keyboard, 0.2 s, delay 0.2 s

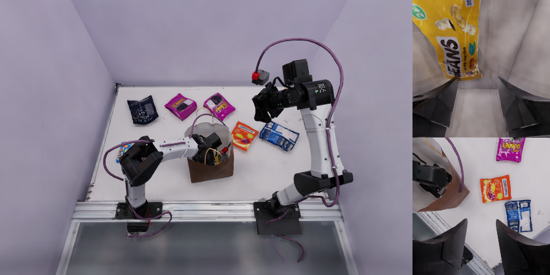R 202 610 449, -49 76 42, 65 1 76, 49. L -27 942 357, 16 99 0, 21 -3 -98, 68. Camera 969, 0 87 49, 100 -1 0

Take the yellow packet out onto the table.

L> w1
